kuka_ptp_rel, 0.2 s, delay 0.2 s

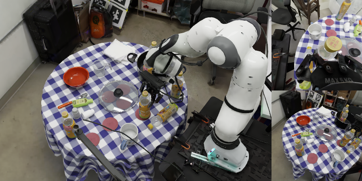R joints -2 8 -5 -146 62 133 39, 434 62 133, 8 64 -76, 99 -13 -1, 60. Camera -29 715 1276, 38 -48 -79, -78 -63 0

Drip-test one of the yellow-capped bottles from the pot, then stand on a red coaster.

PTP_REL {A1 -0.08, A2 -0.05, A3 0.11, A4 -0.01, A5 0.01, A6 0.04, A7 0.05}
GRIP(19.9)
